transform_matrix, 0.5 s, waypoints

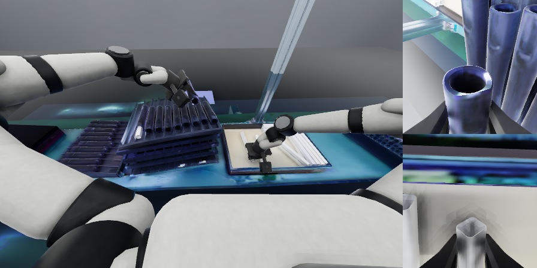R 428 -195 46, 13 2 -99, -7 100 1, 22. L 528 97 327, 31 -63 -71, -19 69 -70, 29. Base. Camera 62 59 597, 69 0 -72, 0 -100 0
right matrix: -0.989 -0.066 0.130 0.428 -0.064 0.998 0.016 -0.195 -0.130 0.008 -0.991 0.046; gripper: 0.022
left matrix: -0.934 -0.186 0.306 0.528 -0.345 0.692 -0.634 0.097 -0.094 -0.697 -0.711 0.327; gripper: 0.029
base: 0.000 0.000 0.000

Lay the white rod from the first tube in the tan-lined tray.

right matrix: -0.989 -0.072 0.132 0.429 -0.071 0.997 0.012 -0.194 -0.133 0.002 -0.991 0.046; gripper: 0.034
left matrix: -0.934 -0.185 0.304 0.528 -0.344 0.693 -0.634 0.097 -0.093 -0.697 -0.711 0.327; gripper: 0.017
